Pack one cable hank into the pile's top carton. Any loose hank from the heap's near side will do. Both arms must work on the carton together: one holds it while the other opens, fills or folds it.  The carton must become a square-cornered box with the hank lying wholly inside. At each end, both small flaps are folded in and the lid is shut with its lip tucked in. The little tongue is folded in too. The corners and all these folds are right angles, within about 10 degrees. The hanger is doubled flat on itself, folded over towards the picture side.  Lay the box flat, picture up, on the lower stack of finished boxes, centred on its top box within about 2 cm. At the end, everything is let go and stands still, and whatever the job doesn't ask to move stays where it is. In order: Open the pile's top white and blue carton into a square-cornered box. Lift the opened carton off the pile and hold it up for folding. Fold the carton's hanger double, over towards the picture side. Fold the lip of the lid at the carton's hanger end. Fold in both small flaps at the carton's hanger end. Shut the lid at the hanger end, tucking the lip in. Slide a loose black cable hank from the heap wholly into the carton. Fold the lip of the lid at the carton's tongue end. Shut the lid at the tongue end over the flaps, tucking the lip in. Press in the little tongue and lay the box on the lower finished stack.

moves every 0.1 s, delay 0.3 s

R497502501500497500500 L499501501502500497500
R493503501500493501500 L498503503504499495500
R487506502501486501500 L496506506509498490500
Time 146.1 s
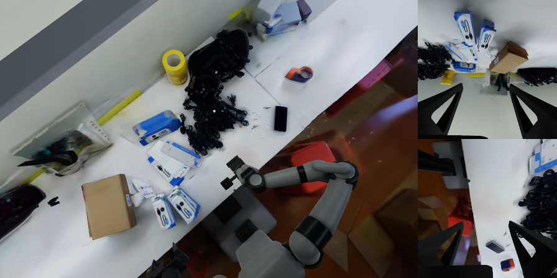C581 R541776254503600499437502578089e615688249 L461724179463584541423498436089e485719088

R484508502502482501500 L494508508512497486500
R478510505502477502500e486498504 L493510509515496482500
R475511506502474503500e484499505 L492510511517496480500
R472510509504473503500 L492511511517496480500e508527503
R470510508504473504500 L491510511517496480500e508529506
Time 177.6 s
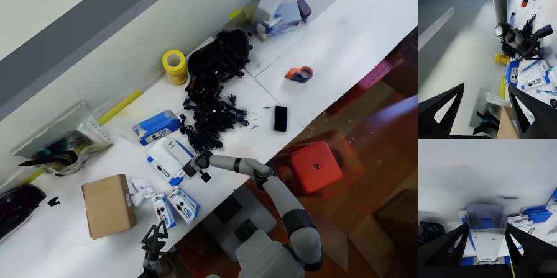C581 R480818263480598503430487430065e559722248 L450748201520494598521598502084e501756102

R499500499500500500493
R500500500500500500493
R499500500500500500504
hold
R500500499500500500490
hold
R500500500500500500504
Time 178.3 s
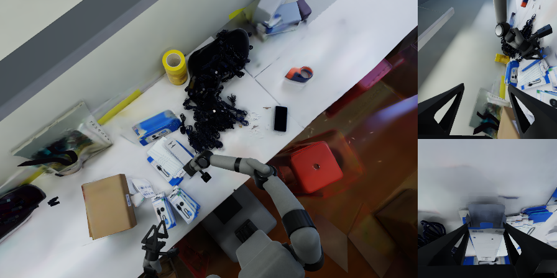C581 R480818263479598503430487430061e559722248 L450748201520494598521598502084e501756102

hold
hold
R496495496 L501501502500501497500
R493490493 L502502503499502494500
R491476492 L503503504498504490500
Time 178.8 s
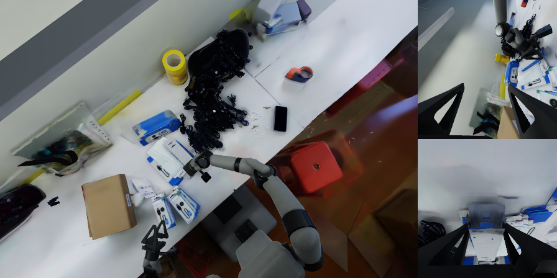C581 R480818263479598503430487430061e559722248 L450748201520494598521598502084e500756102

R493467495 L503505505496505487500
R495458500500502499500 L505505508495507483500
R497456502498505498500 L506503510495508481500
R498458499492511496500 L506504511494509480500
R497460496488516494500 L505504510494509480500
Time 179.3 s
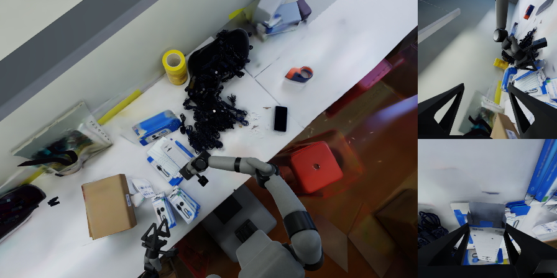C581 R476808258479598501430486430057e560718250 L452747203525491596537593500084e496752100

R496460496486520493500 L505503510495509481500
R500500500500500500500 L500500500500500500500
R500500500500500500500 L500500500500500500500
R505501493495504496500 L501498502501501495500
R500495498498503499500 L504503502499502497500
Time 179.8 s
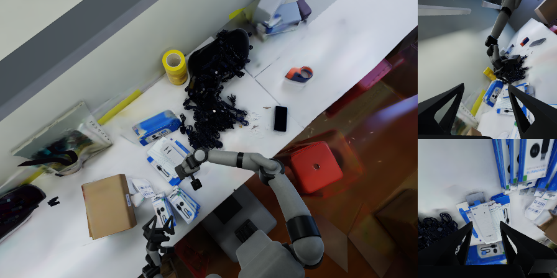C581 R474789256485598489416481449053e562709253 L456749208535488593563576485084e487744098

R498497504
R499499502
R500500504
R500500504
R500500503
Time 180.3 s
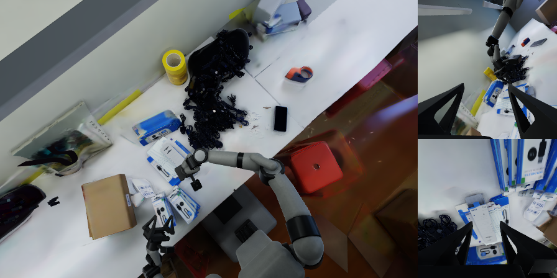C581 R475789253487598486415481450053e562710253 L456749208535486593566574487084e487744098

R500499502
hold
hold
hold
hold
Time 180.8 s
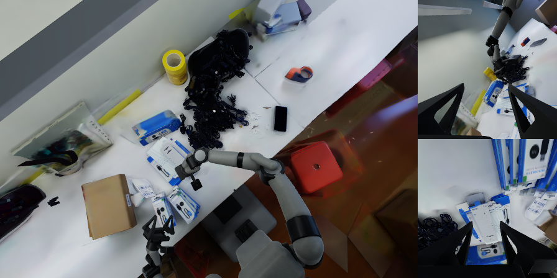C581 R475789254487598487415482450053e562710253 L456749208535486593566574486084e487744098

R502506499501497501506
R504511499503495502506
R508519500506491503517
R512526500508487504514
R514534501509486505523
R513536502510486505517
R507530499505492502509
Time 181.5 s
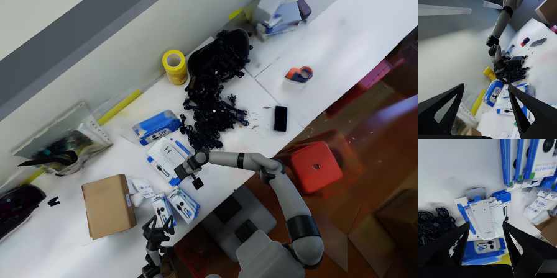C581 R474792256481598494421481442068e563710253 L456749208535486593565574486084e487744098

R500522496
R496514497500499500500
R495509495
R497506496
R499506497
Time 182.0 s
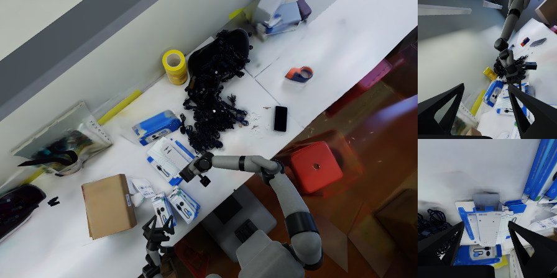C581 R478806258477597502431485429087e565716252 L456749208535486593565574486084e487744098

R500504498
R499502497
R499501497
R499501497
R499501497
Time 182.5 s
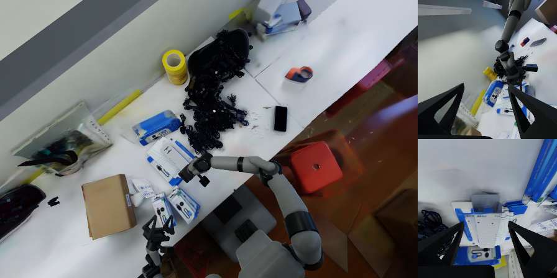C581 R477808257476597502432484428087e563717251 L456749208535486593565574486084e487744098

R499501497
R499501498
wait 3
R501502500
R500504500
R500509499499499499500
R500512498
R500514496499499499496
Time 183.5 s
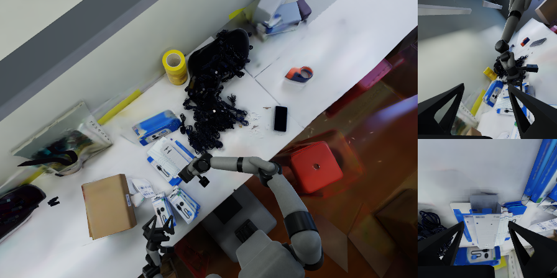C581 R477809257476597501432484428087e563718251 L456749208535486593565574486084e487744098

R499515495
R498513496499500499494
R497511496
R498506497499499500484
R500502497499499500486
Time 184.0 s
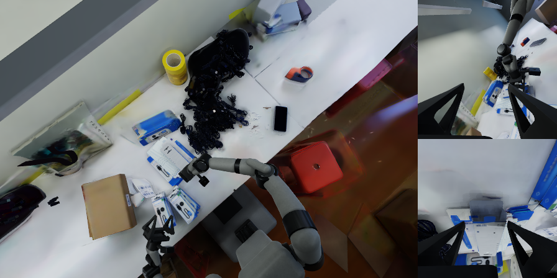C581 R476815257477597501432485429083e560721249 L456749208535486593565574486084e487744098

R501500499500499500494
hold
hold
hold
R501500499500500500486
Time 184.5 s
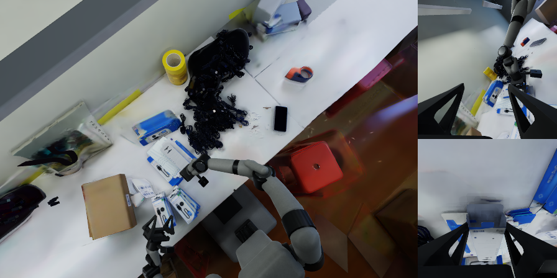C581 R476817256477597500432484429066e558722247 L456749208535486593565574486084e487744098

R500500499500500500486
R500500500500500500491
R501501500500500500492
R500500500500500500492
hold
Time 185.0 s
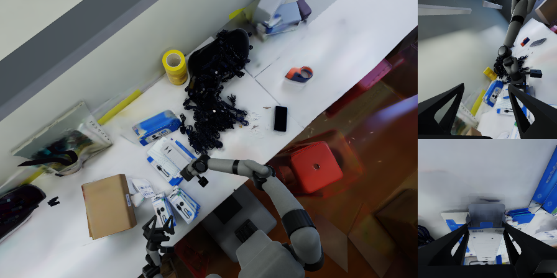C581 R476817256477597500432484428061e558722247 L456749208535486593565574486084e487744098

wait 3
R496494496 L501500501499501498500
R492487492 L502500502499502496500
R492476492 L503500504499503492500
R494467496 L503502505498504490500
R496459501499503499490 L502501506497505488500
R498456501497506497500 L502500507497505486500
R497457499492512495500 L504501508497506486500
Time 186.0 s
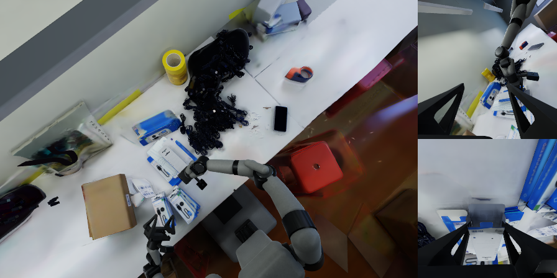C581 R473811252477597499433483428057e559720248 L457749209537485592570569483084e485742098

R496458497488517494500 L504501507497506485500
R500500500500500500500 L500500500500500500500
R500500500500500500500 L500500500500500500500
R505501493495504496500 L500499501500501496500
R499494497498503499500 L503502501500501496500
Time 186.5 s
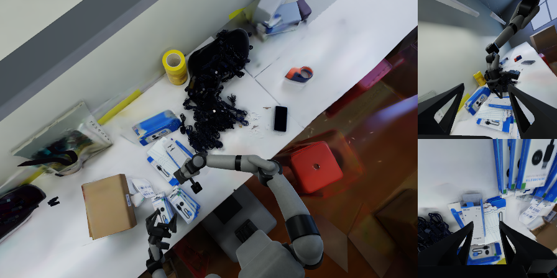C581 R471792251481598492422480441051e561712252 L459750212542482589581552473084e481739100

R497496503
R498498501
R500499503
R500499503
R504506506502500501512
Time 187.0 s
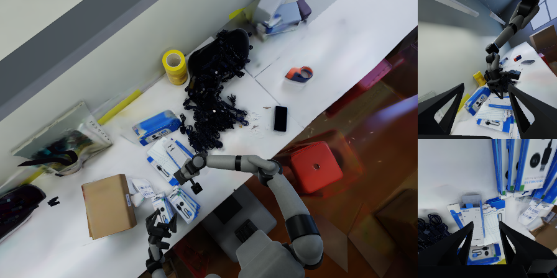C581 R472792249483598489421480442051e561712252 L459750212542481589581551473084e481739100

R508514507504499502512
R513524513508498503531
R518533515510497503525
R512531510506498501515
R503524504
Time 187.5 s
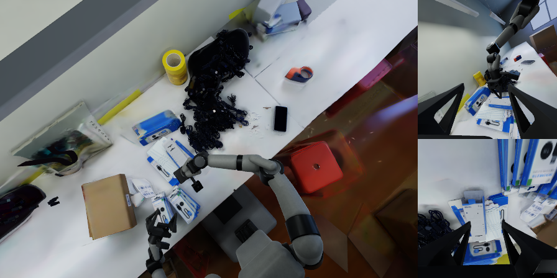C581 R473794253480598495422481440067e563712252 L459750212542481589581551473084e481739100

R496516498500500501500
R494510494
R497508496
R497506498
R497503499
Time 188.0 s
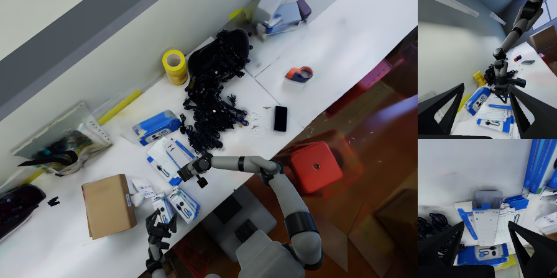C581 R477806258478598503423485438087e564716252 L459750212542481589581551473084e481739100

R497500498
R497499497
R498500497
R498500497
R498500498
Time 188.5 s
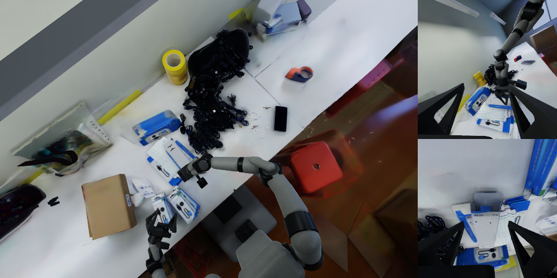C581 R477808258478598502423484438087e563718251 L459750212542481589581551473084e481739100

R498500498
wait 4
R501502500
R501505500
R501510499500499499500
R501513498
R500514496499499500496
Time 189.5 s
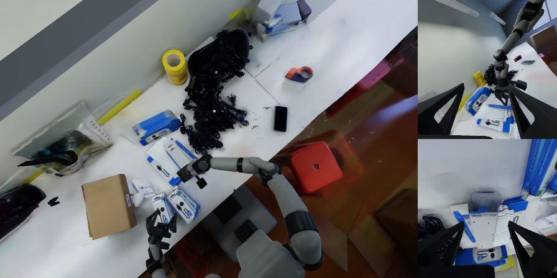C581 R476809257477597502424484438087e563718251 L459750212542480589581551473084e481739100

R499515496
R499515498499499500494
R498513497
R498506497499500499485
R499501497499500499487
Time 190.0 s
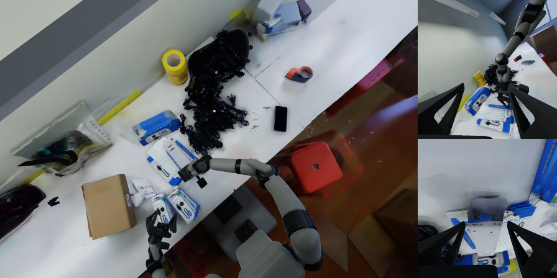C581 R476815257477597502424484437083e561721249 L459750212542480589581551473084e481739100

R499499499499500500494
hold
hold
hold
R500500499500500500487
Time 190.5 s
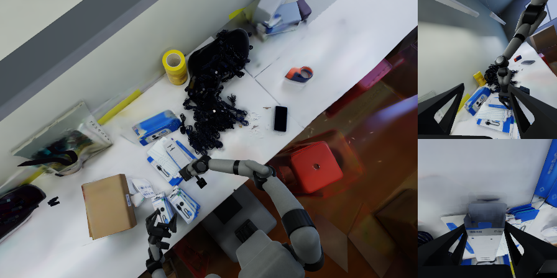C581 R475818257478597501424483437067e559723247 L459750212542480589581551473084e481739100

R500500500500500500487
R500500500500500500493
R500499500500500500494
R500500500500500500493
hold
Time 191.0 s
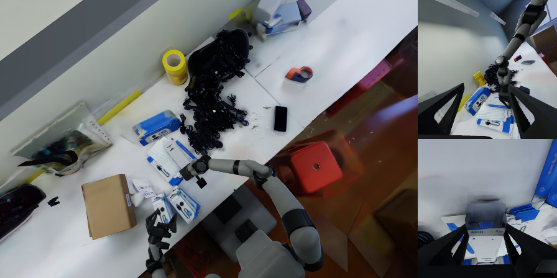C581 R475818257478597501424483437061e559723247 L459750212542480589581551473084e481739100

R500500500500500500504
hold
R500500500500500500490
R501493500
R501486501500500500504
R502486502
R503489504502500499500
R504494502
R503496501500500499490
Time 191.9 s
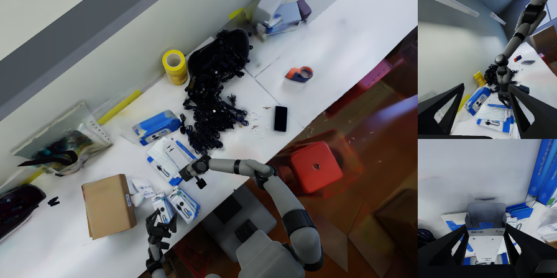C581 R475815256477597500424482437061e560722248 L459750212542480589581551473084e481739100

R503498502
R503500502501500499504
R503501501
R502501501
R502501501500500499490
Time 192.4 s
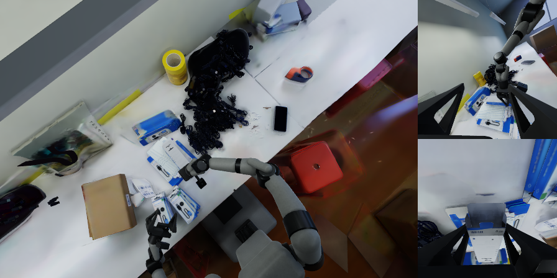C581 R475811256477597501424483437061e561720249 L459750212542480589581551473084e481739100

R502502500
R502501500500500500504
R502501500
R501500501500500500490
R500500500
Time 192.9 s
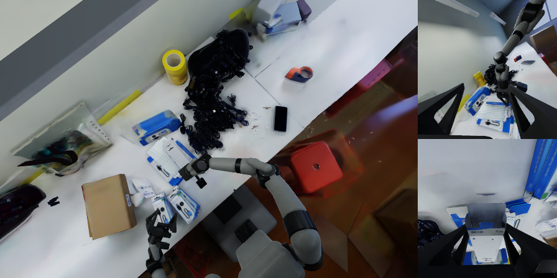C581 R475811257478598501424484437061e561720249 L459750212542480589581551473084e481739100

R499500500500500500504
hold
R499500500500500500490
R500496500 L501500502499502496500
R499491500500501500504 L502500504498504492500
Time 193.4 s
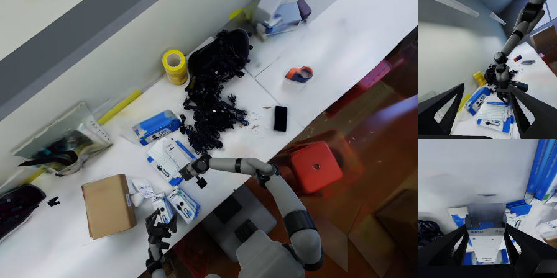C581 R476812257478598501425484436061e561719250 L459750212542480589581551473084e481739100

R499482500 L502502505497504491500
R500478502501501500490 L500500505497504491500
R500471504499502500490 L502502505497504491500
R500466503497504499504 L502502505497504491500
R499464501493509496500 L501501505498504490500
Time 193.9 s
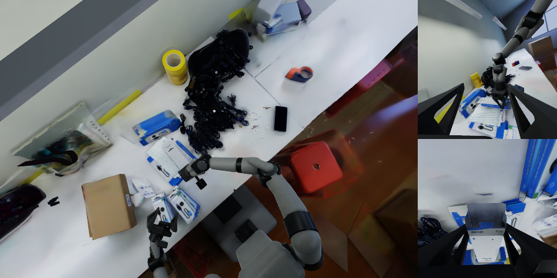C581 R475807255478598500424483437061e562717251 L460750213543477587586540468084e480739101

R496464498490513495490 L501501505498504490500
R494464497488516495490 L501501505498504491500
R495465496487518494504 L501500506498504491500
R495465495486519494500 L501500506498504490500
R495465495485519494490 L501501505498504490500
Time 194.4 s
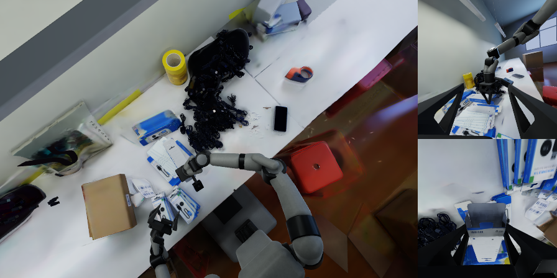C581 R475791253484598490415481451061e564710253 L462751216545473585589523460084e479738102

R495465495485518493490 L502502505498504490500
R496465495486518493504 L502501505498504490500
R495465494486518494500 L502500505498504491500
R495465494485517494500 L501500505498504491500
R496465495485518493490 L502500506498505490500
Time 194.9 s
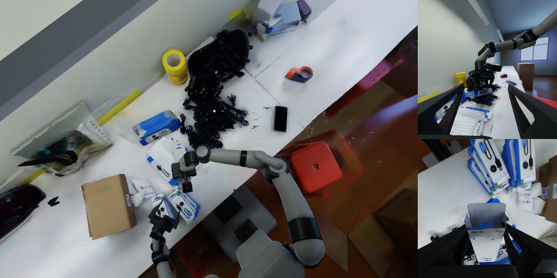C581 R473774249488594467402484488061e565705254 L463752218546468583588505453084e478739104

R496465494485518493490 L502501506498504490500
R495464493485517494504 L501501505498504490500
R495464494485518494500 L502500505498504490500
R496464494485518493500e504483501 L502500505498504491500
R495464494485518493490e503483500 L503500506498505491500
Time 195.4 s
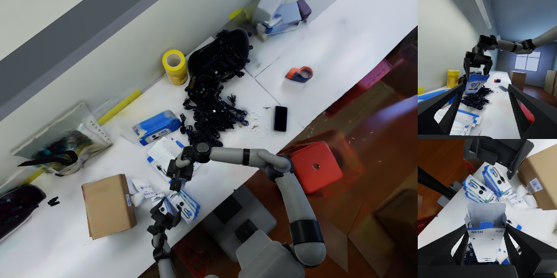C581 R470756244485583446403497523061e567700255 L464752221546463581583488446084e478740106

R494464495486518494490 L503499507498504491500
R495465493486518494504 L503498508499503492500
R496472496489515495500 L505495511499503493500
R496476498491512497500 L507493514499502495500
R497482499493509498490 L508490516
